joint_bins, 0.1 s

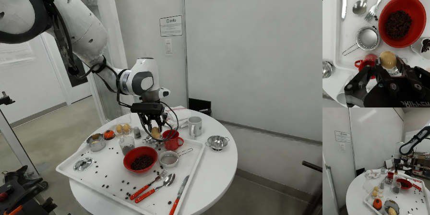R joints -16 46 10 -95 -12 139 -16, 667 -83 158, -2 0 -100, -27 96 0, 40. Camera 137 -514 610, 73 52 -44, 53 -84 -11

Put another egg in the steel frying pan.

126 129 128 128 128 129 126 0
